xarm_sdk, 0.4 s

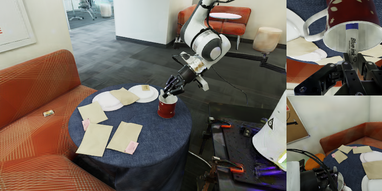R 418 -189 118, 65 28 -71, -40 92 0, 19. Camera 377 500 572, 17 -81 -56, -98 -22 2
arm.set_servo_cartesian([417.8, -189.4, 117.9, -179.9, 45.1, -156.6])
arm.set_gripper_position(187)

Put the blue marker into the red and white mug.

arm.set_servo_cartesian([418.4, -187.7, 117.3, -180.0, 44.9, -156.4])
arm.set_gripper_position(571)
